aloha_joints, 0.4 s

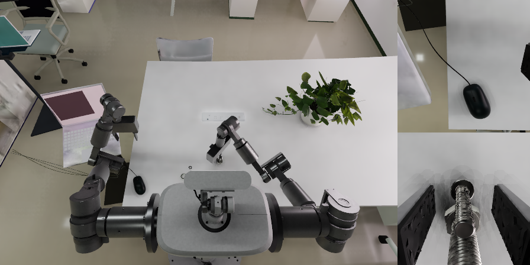R joints 147 -100 -127 -68 28 116 -7, 443 -68 32, 3 1 -100, 77 -64 2, 41. L joints -132 -76 114 -113 -43 141 -48, 474 429 209, 0 1 -100, 3 -100 -1, 94. Camera -126 45 1249, 52 0 -85, 0 -100 0
[-2.308, -1.334, 1.995, -1.964, -0.754, 2.465, -0.840, 1.00, 2.566, -1.738, -2.210, -1.185, 0.487, 2.032, -0.121, 0.43]

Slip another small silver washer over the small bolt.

[-2.308, -1.334, 1.995, -1.964, -0.754, 2.465, -0.840, 1.00, 2.624, -1.756, -2.159, -1.249, 0.506, 2.155, -0.094, 0.44]
